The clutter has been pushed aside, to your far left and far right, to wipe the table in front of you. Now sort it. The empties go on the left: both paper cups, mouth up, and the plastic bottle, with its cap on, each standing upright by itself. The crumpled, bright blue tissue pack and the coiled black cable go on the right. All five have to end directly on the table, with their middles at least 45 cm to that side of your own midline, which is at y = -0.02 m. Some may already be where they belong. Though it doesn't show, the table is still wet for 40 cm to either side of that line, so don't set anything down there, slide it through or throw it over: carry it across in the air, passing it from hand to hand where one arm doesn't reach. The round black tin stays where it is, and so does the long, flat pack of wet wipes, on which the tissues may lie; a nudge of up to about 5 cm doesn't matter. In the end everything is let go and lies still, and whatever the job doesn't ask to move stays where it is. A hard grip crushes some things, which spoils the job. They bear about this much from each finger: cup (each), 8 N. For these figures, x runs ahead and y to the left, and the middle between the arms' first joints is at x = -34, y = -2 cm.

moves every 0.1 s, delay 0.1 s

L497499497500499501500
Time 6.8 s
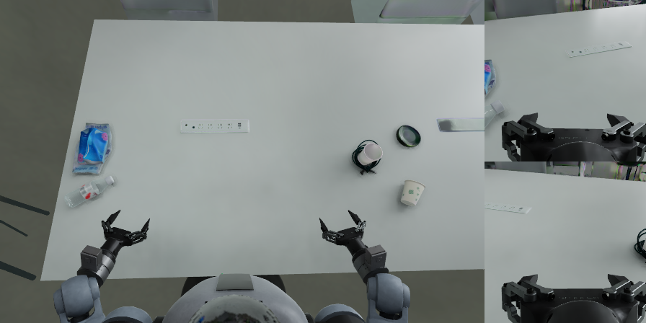C570 R584741293480558579597499526103e581693145 L416741291520558579597503474104e432705147

L494498494
L482495492502497504494e493480486
L472492491503496506494e491475483
L461495499502495507491
L453494511502494508494
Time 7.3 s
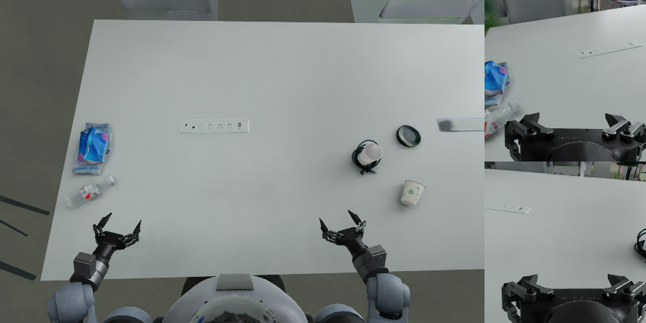C570 R584741293480558579597499526103e581693145 L405738289511557582597511480097e428701145

L452495523503494507493e467508515
L454498528503495506495e462509519
L459503532502496505500
L462505536502496505500
L465507540502496505500
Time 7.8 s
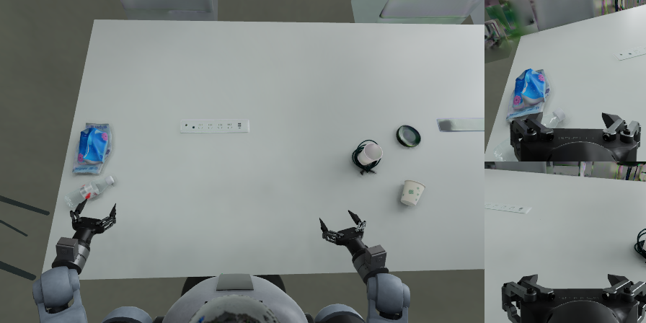C570 R584741293480558579597499526103e581693145 L383737305497552585597523489090e414706156

L467509540501496504500
L469511542501497503500e468510536
L471512543502497504500e469508536
L474516543501497504500
L476518544501497503500
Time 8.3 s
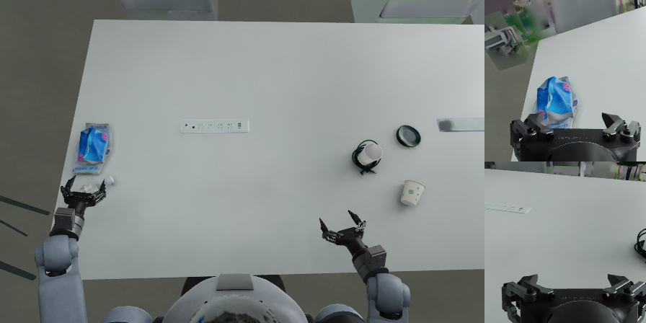C570 R584741293480558579597499526103e581693145 L369742327489549586595530495090e401713174

L480516539501497503500
L485516532501498502500
L490511523
L491508516500499501500
L495504508
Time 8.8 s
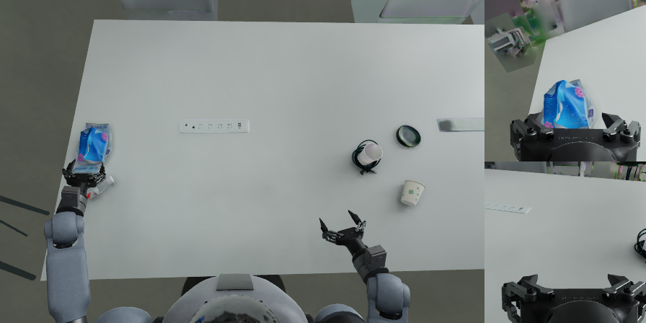C570 R584741293480558579597499526103e581693145 L363748342484547587594534499090e397717188

L499502503e496497502
Le496497499
hold
hold
hold
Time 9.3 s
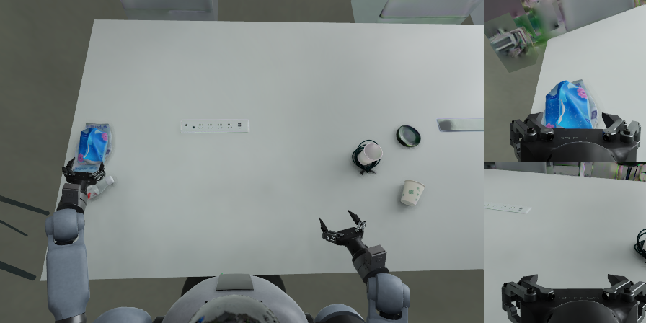C570 R584741293480558579597499526103e581693145 L363749343484547587594534499090e395717191

hold
L499506506
L497512511
L494519518499500500500
L492524523498500501500
L494516516
L494514518
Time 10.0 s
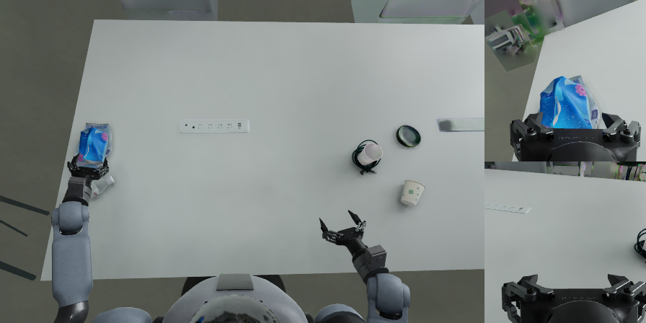C570 R584741293480558579597499526103e581693145 L361757351484549586594534498090e395719199

L492515526
L494511520
L494509514
L495508516
L496505511500500500494
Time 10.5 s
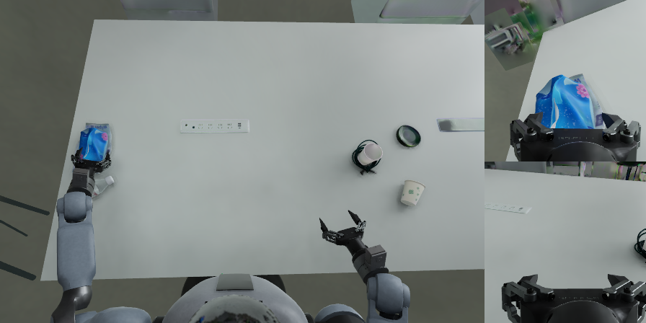C570 R584741293480558579597499526103e581693145 L359763361484548586594535498090e394720207

L498502503500500500494
L500501500500500500488
L500500501500500500488
L500500501500500500488
L500499500500500500488
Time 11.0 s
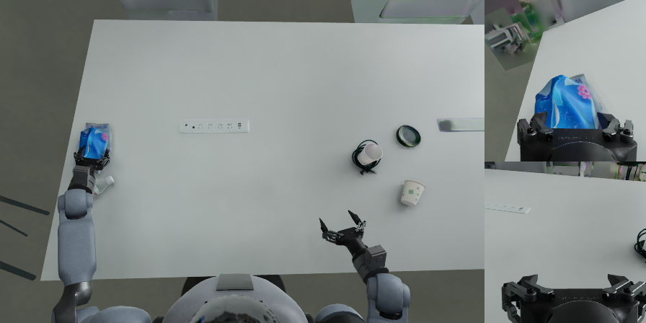C570 R584741293480558579597499526103e581693145 L359763361484549586594535498074e394720209

L500499500500500500488
L500499500500500500488
L500500500500500500488
L500500500500500500488
L500500500500500500488
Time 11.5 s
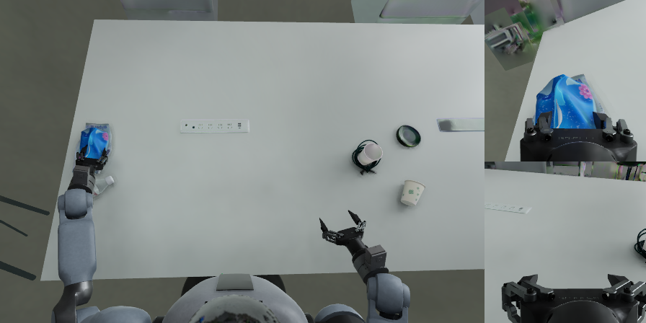C570 R584741293480558579597499526103e581693145 L359763362484549586594535498061e394720209

L500500500500500500488
L500500500500500500494
L500500500500500500494
L500495500500500500494
L500490500500500500504
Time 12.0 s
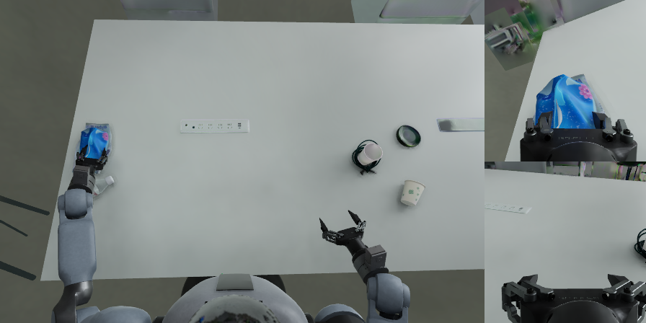C570 R584741293480558579597499526103e581693145 L359763361484549586594534498061e394720209

L499480500
L499474501
L500469502
L501468501
L500479501
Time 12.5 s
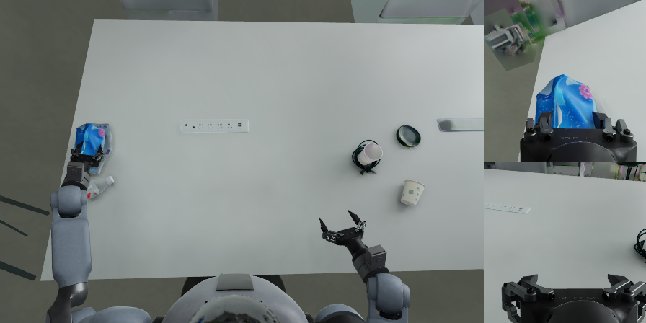C570 R584741293480558579597499526103e581693145 L359752361484549586594534498061e392718209

L500492501e494495498
Le496497499
hold
hold
hold
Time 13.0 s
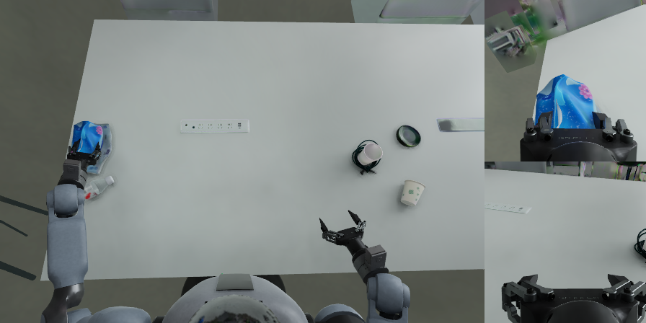C570 R584741293480558579597499526103e583692145 L359749362484549586594535498061e390717207

R503495502500497499500 L510495499501504499500
R506489504501494498500 L519490498502508498500
R511482508501491496500 L531483497503512498500
R513478511501489495500e543483516 L541481496504515497500
R512474515502486494495e549480521 L550482495504517497500
R509475514502485494495 L552483494504516497500
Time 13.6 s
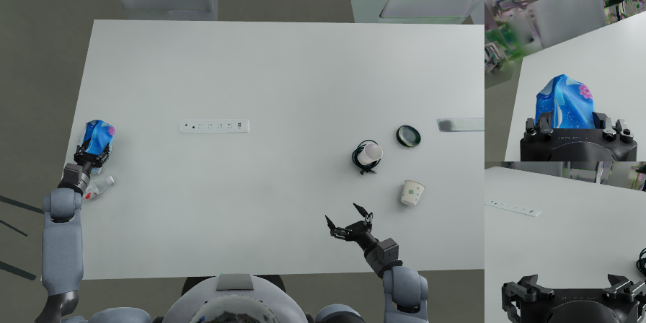C570 R586731297469558575590493543102e597688151 L377743359507545589593530478061e388714203

R505475516502485494494 L555484494504516497500
R502475518502485494500 L556487494504516497500
R497476519502485494500e539481533 L557489494503515497500
R494478520502485494500e537479534 L558491493503514497500
R489482519502485494495 L558491494504514497500
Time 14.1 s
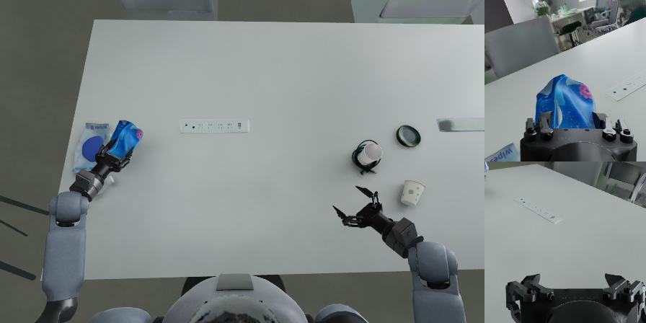C570 R585719305455561565573483566097e617680166 L405737355533538586585527455061e387713200

R487482520502485494495 L559493493503514497500
R482483520502485494495 L558494494503514497500
R479484521502485494500 L559491495504514497500
R474488519502484494500 L559494494503514497500
R472491518501484494500 L558494494503514497500
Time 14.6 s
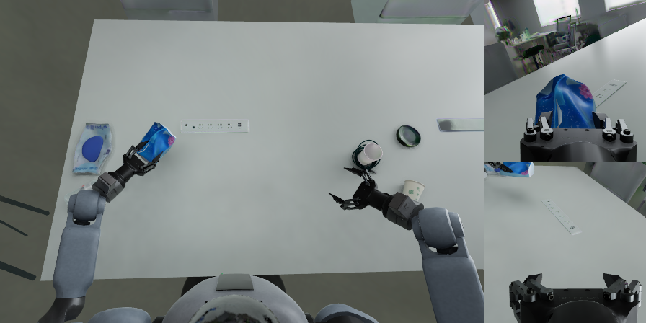C570 R575711316445564553549473583091e631669187 L434735350556532577573526436061e389715203

R469494517501485495500 L557494494504514497500e510511513
R468496517501486495500 L558495494504514497500e512513515
R468500516501486495500 L558495494503513497500
R467500515501486495500 L556496495503513497500
R467503514501488495500 L557496494503514497500
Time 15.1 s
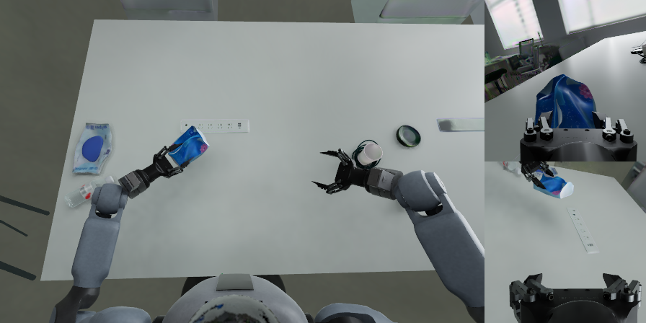C570 R558709325439569539523468592091e638653211 L464733346575524562556527422061e394720211

R467504513501488495500 L557497494503515497500
R466508510500488495500 L557496495504515497500
R466509511501488495500 L556497495504515497500
R466510509501489496500 L556497494503517496500
R467511509500490496500 L556497495503518496500e527511538
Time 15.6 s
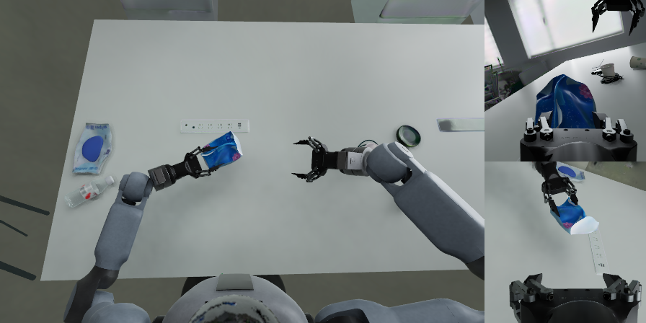C570 R540711331437573527500465594091e635637235 L494731340591516539533529410061e402724224

R471510507500491496500 L547497498503516496500e526509536
R475507507501492497500 L539497498503514497500
R483505505501495498500 L525498500502510498500
R488503504501497499500 L519498500502507498500
R494501503 L509500501501504499500
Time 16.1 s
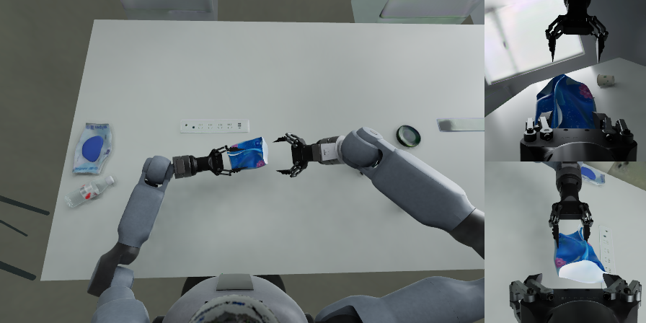C570 R529715334438576520487465593091e629630250 L511730338598510518513533407061e411727238

R497499502 L503499500
R499499502 L500499501
R499499501
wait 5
R497505502499499499500
R493510503
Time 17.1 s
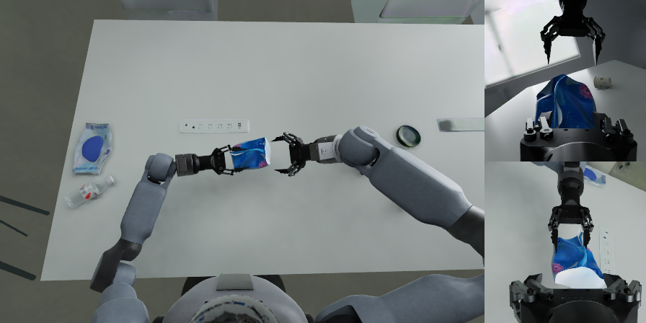C570 R528716335438576520486465593091e628630253 L512730338598510516512533406061e412727240

R489517504499499498500
R487519504
R491513502
R494511502
R493511503
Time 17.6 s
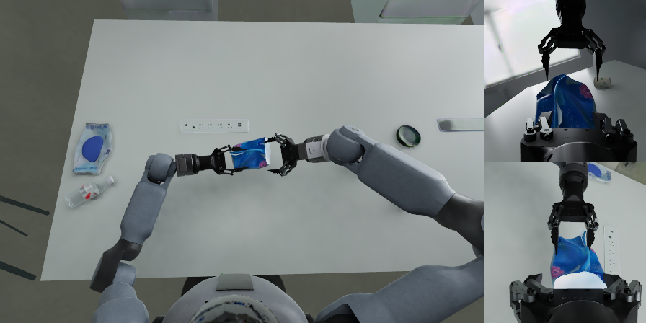C570 R523723337439577519485466593091e624630260 L512730338598510516512533406061e412727240

R492511501
R494509501
R496506501
R497505501
R497504501
